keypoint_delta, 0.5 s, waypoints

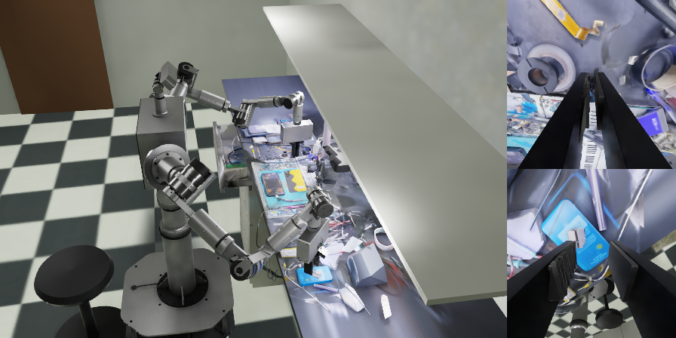R 194 1153 1114, 3 100 -2, -54 0 -84, 37. L 198 1206 1892, 0 100 0, 97 0 26, 6. Camera 1218, 0 56 83, 100 0 0

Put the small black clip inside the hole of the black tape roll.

R500500500498500496503500504 L500481500497500497506500500
